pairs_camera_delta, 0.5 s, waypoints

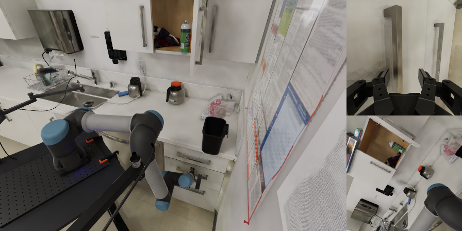R 136 444 1190, 24 25 94, -26 95 -18, 50. Camera 770, 0 -82 -57

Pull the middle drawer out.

position x=-5 y=+17 z=-4 grip=+1
